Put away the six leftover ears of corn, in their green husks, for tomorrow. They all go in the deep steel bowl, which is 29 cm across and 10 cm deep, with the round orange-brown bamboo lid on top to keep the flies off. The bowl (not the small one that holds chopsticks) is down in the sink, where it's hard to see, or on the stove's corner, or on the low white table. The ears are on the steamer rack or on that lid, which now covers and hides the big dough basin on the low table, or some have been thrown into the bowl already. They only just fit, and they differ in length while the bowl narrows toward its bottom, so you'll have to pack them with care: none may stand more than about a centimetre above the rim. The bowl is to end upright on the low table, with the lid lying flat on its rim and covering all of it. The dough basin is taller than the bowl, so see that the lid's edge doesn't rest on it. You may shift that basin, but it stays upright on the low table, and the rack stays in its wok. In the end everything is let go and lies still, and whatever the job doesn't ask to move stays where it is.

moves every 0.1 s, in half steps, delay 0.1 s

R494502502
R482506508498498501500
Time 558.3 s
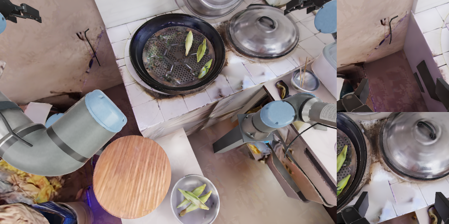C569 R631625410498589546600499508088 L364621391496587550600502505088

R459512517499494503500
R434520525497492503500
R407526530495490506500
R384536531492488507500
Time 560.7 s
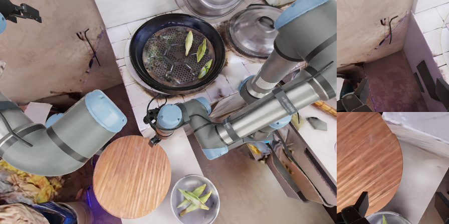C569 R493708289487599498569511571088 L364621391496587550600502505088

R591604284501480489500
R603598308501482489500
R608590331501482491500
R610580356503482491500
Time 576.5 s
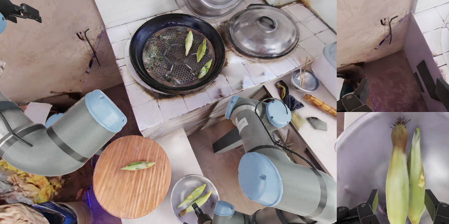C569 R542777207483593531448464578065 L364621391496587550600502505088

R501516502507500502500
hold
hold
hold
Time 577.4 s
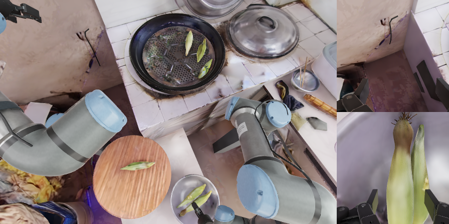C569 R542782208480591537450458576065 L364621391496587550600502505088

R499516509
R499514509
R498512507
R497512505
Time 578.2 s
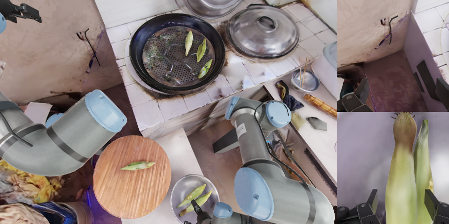C569 R542787210480591537450458576065 L364621391496587550600502505088

R497512505
R497512505
R499508504501500502460
R499502503501500502460
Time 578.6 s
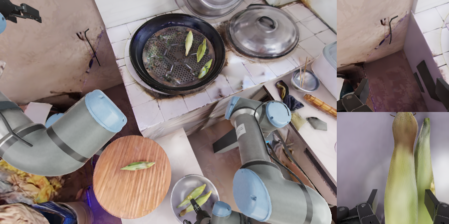C569 R541789211480591537450458575064 L364621391496587550600502505088

R500500500500500500460
R501500502500500500460
R500500500500500500460
R500498500500500500460
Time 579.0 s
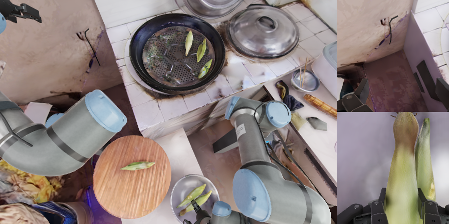C569 R541789211480591537450458576041 L364621391496587550600502505088

R500486500499500498460
R502474499497500497490
R499464498495502497490
R499464498493502498490
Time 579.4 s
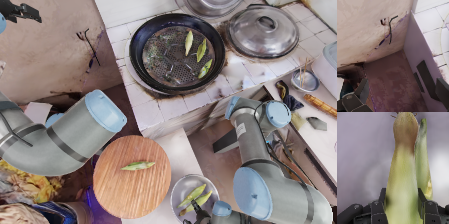C569 R541787212481591536449459576041 L364621391496587550600502505088

R499464498493502498490
R499464498493500498490
R499468498
R499468498492500496490
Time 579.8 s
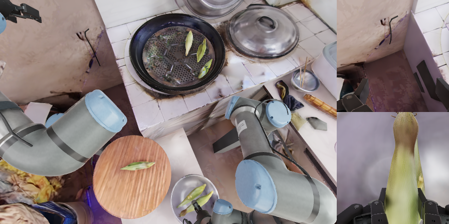C569 R541781211482593533449462578041 L364621391496587550600502505088

R501466497489502493490
R499464498485502492490
R499464496486502494490
R499464498486502494490
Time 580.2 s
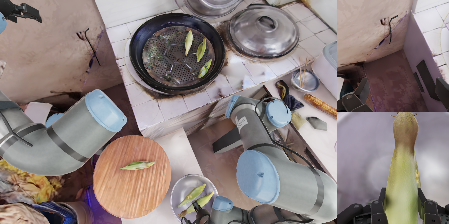C569 R541775211486595527449469580041 L364621391496587550600502505088

R501470497490502495490
R501472497490502495490
R499470498490502495490
R499464498486502494490
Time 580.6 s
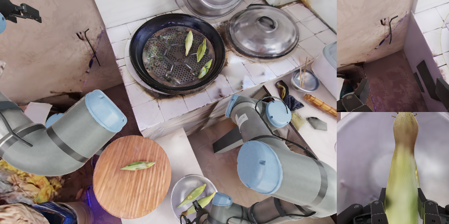C569 R542770211489597521449476583041 L364621391496587550600502505088

R499464498485502492490
R501464497485500492490
R499472498490500495490
R499472498490500495490
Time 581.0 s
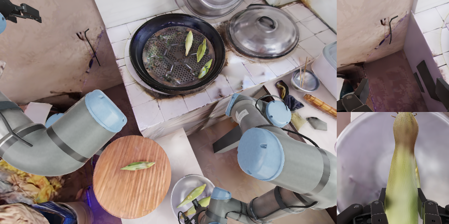C569 R542764211494599513449486585041 L364621391496587550600502505088

R499470498488502495490
R499464498486502494490
R501464497486502494490
R499464496486502494490
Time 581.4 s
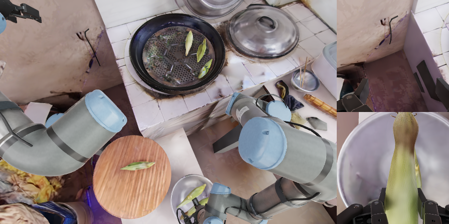C569 R542759211497600506449494586041 L364621391496587550600502505088

R499470498490502495490
R499482498495500497490
R500494500
hold
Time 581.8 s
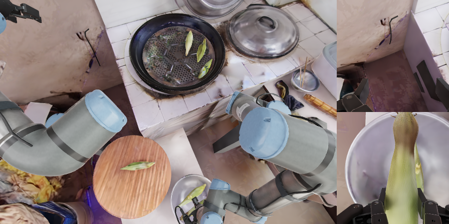C569 R542755211500600501450500586041 L364621391496587550600502505088

hold
hold
R482498495498502501490
R430502491498508501490
R357504491500516500490
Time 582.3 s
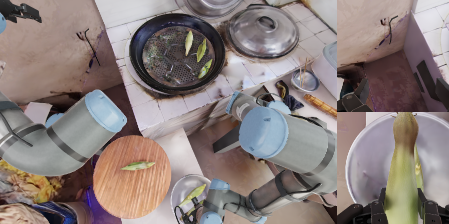C569 R540755210500600500450500587041 L364621391496587550600502505088

R288510506502522499490
R241510536502526499490
R216510571500528500490
R219508606500530500490
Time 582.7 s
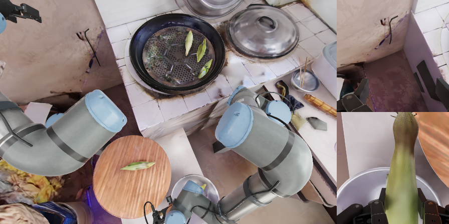C569 R502756212500600500462500593041 L364621391496587550600502505088

R248506626500526500490
R302504624502522499490
R375504590501512497490
R447504544501506497490
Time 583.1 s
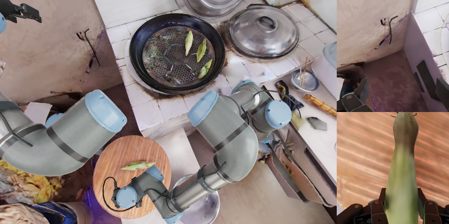C569 R459756233500600500477500597041 L364621391496587550600502505088

R489506512
R503504501
R502504499
R502504499
R502504499
hold
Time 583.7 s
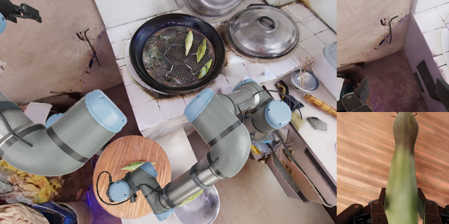C569 R455756236500600500479500598041 L364621391496587550600502505088

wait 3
R500512500
R500522500
R500526500
R498522501
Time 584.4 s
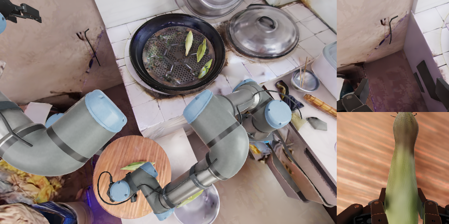C569 R455759236501600500479500598041 L364621391496587550600502505088

R498518501
R498514501
R500510500
R500510500
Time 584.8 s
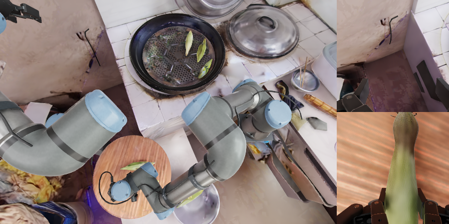C569 R455762236501600500479500598041 L364621391496587550600502505088

R500512500
R500512500
R498506501499500503534
R498502501499500503534
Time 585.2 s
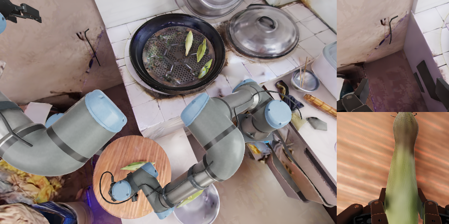C569 R455764236501600500479500598041 L364621391496587550600502505088

R500500500500500500534
R500496500500500500525
R500484500500500500513
R500476500
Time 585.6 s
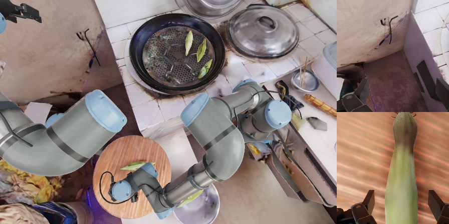C569 R455764236500600500479500598074 L364621391496587550600502505088

R499464498
R500464500
R500468500
R500468500
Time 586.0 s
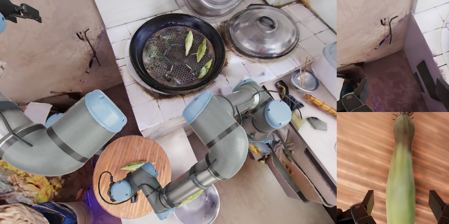C569 R455759236500600500479500598075 L364621391496587550600502505088

R500468500
R500462500
R500464500
R500468500
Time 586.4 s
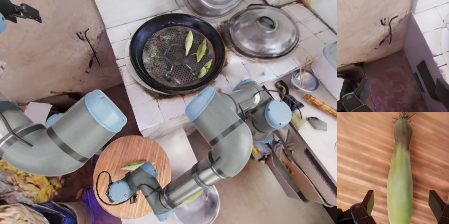C569 R455753236500600500479500598075 L364621391496587550600502505088

R500482500
R500492500
hold
hold
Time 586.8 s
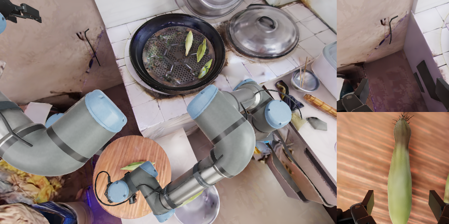C569 R455750236500600500479500598075 L364621391496587550600502505088

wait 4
R502488512500502500500
R508456546500510500500
R520414595500520500500
R537376643500530500500
R561354680500536500500
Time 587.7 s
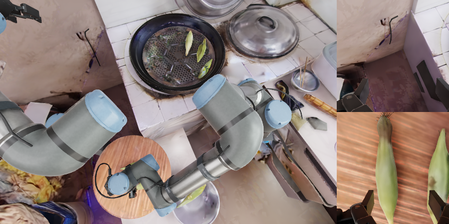C569 R457741246500600500486500599075 L364621391496587550600502505088

R591344706500542500500
R619352716500544500500
R642368715500546500500
R657394698500544500500
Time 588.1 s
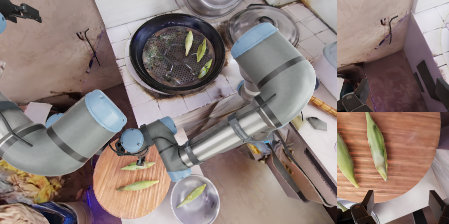C569 R475714283500600500512500599075 L364621391496587550600502505088

R660420674499540503500
R647446640499534503500
R619468605500526500500
R576484562500518500500
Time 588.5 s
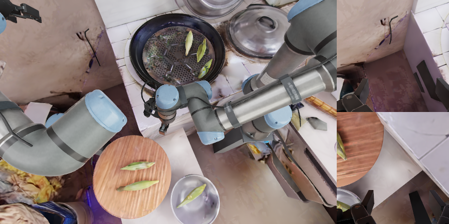C569 R502700313499600500535501594075 L364621391496587550600502505088

R534496527500508500500
R509500508
hold
hold
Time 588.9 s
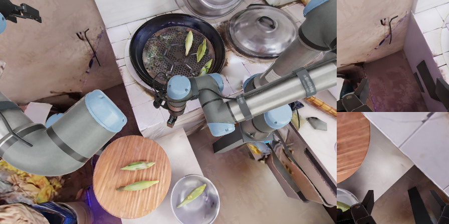C569 R509699318499600500540501591075 L364621391496587550600502505088

hold
R497502509500502500500
R492502534500512500500
R484504570500524500500
R478506610500538500500
R481512646500548500500
R490514681500560500500
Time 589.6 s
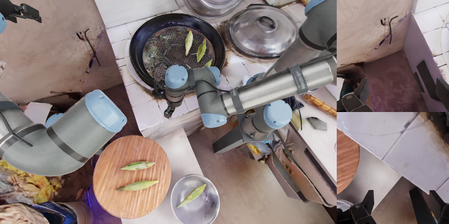C569 R507699332499600500555501584075 L364621391496587550600502505088

R505518708500566500500
R525520729500572500500
R549524740500574500500
R574524747500578500500
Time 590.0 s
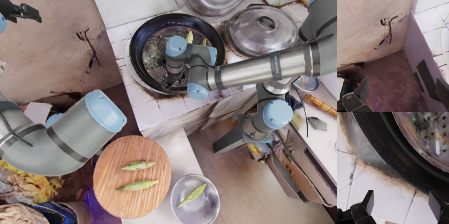C569 R509703370499600500584501554075 L364621391496587550600502505088

R598528744500578500500
R620528733499576498500
R637530713499570498500
R643528687500564500500
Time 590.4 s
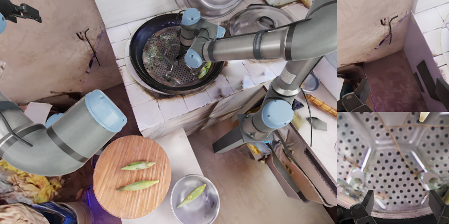C569 R527707413500600500600500509075 L364621391496587550600502505088

R640528657500556500500
R625524624500548500500
R599518588500536500500
R563512553500522500500
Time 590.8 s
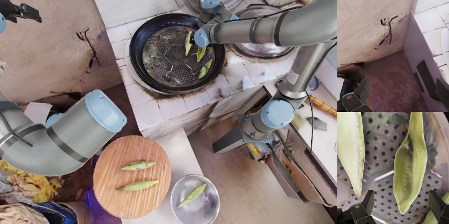C569 R551712440500600500597500476075 L364621391496587550600502505088

R527506525500508500500
R505502509
hold
hold
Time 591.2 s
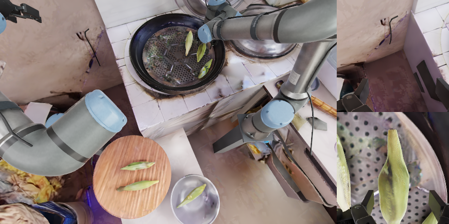C569 R557713445500600500595500469075 L364621391496587550600502505088

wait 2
R493510498
R488518495
R484524495
R487524493
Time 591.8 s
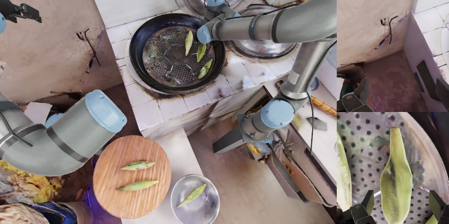C569 R556714444500600500595500469075 L364621391496587550600502505088

R492516494
R495514497500498500500
R497512499
R497514499
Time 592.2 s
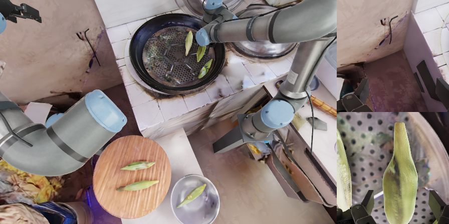C569 R554717444500600500595500470075 L364621391496587550600502505088

R499514498
R499514498
R501514497
R501512497
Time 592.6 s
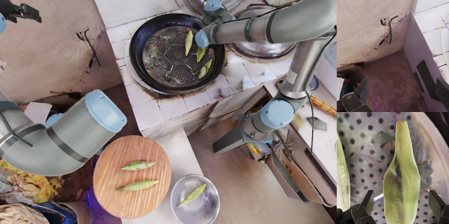C569 R554719444500600500595500470075 L364621391496587550600502505088

R499512498
R500512500
R499514498
R501514497
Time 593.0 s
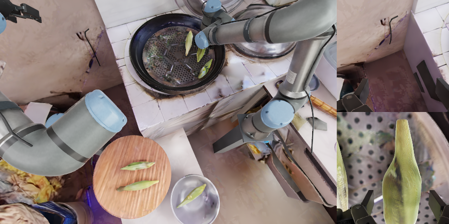C569 R554721444500600500595500470075 L364621391496587550600502505088

R501512497
R500508500
R500504500500500500460
R500502500500500500460
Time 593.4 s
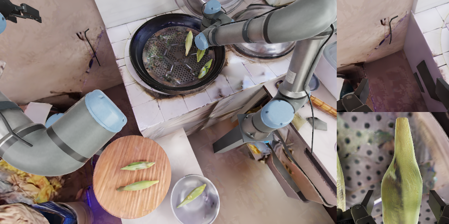C569 R554723444500600500595500470074 L364621391496587550600502505088

R500500500500500500460
R500500500500500500460
R501494497500500500460
R500496500500500500460
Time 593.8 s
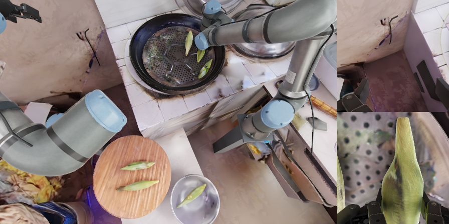C569 R554723444500600500595500470047 L364621391496587550600502505088

R499482498500500500460
R500474500
R498470501
R498482501
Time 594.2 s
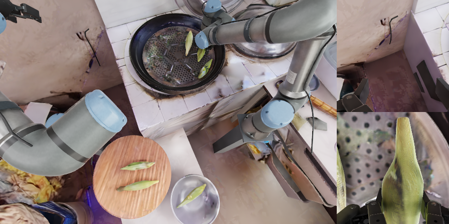C569 R554720443500600499595499470047 L364621391496587550600502505088

R498492501
R498496501
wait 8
R487496492500496500490
R452482463500486500490
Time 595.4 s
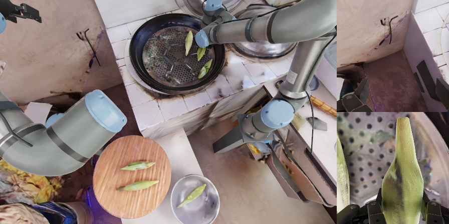C569 R554719443500600500596500470047 L364621391496587550600502505088

R403464420500470500490
R362448370500454500490
R342438326500442500490
R340430288500434500490
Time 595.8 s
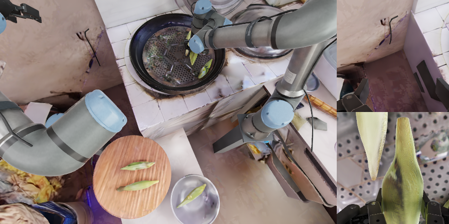C569 R536712428500600500599500490047 L364621391496587550600502505088

R353426261500430500490
R378428249500428500490
R408432250500430500490
R439440270500436500490
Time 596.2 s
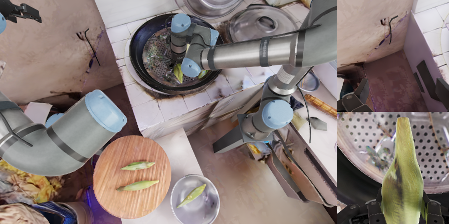C569 R510698385500600500594500533047 L364621391496587550600502505088

R466452299500446500490
R485466347500458500490
R496480403500472500490
R501492458499488498490
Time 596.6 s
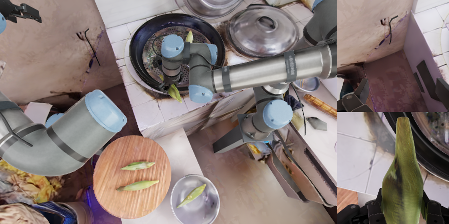C569 R504690351499600500579501561047 L364621391496587550600502505088

R503500489
hold
hold
hold
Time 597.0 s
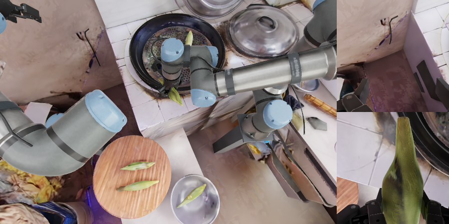C569 R504689348500600500577500564047 L364621391496587550600502505088

R496506493500496500490
R481520466500488500490
R463540424500478500490
R450564375500466500490
R447582334500454500490
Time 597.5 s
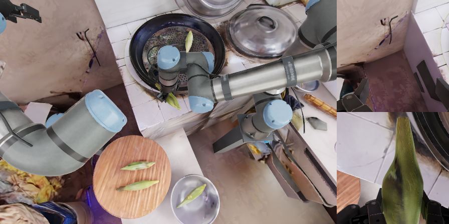C569 R499693340500600500571500570047 L364621391496587550600502505088

R452600297500444500490
R468614267502438499490
R494626242502434499490
R525632230502430499490
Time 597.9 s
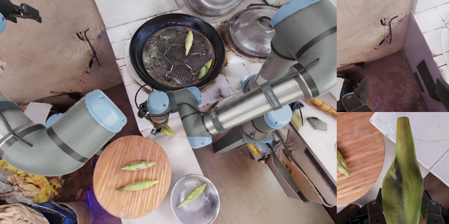C569 R492711303500600500543500590047 L364621391496587550600502505088

R560638225499426498490
R549590325499452498490
R571590333500452500490
R597596329500448500490
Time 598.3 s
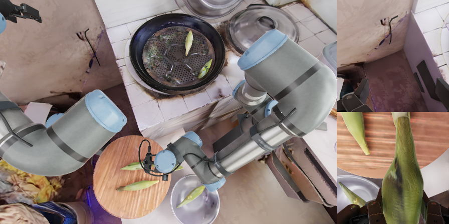C569 R499731261500600500506500600047 L364621391496587550600502505088

R649630274500428500490
R658622309500434500490
R660610342500440500490
R650596377502446499490
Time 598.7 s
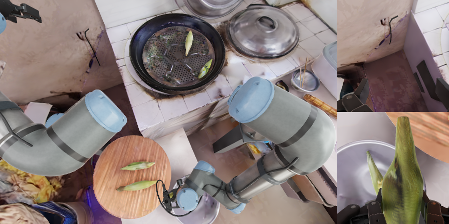C569 R523752226500600499468501595047 L364621391496587550600502505088

R630578408502456499490
R602558438502468499490
R563536467500480500490
R530516488500490500490
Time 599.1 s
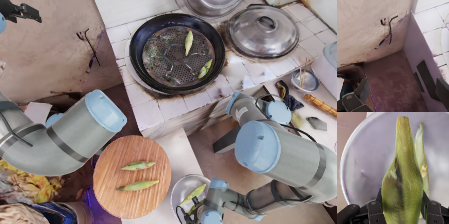C569 R545765210500600500445500583047 L364621391496587550600502505088

R508506499
hold
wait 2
R499526498
R501584496
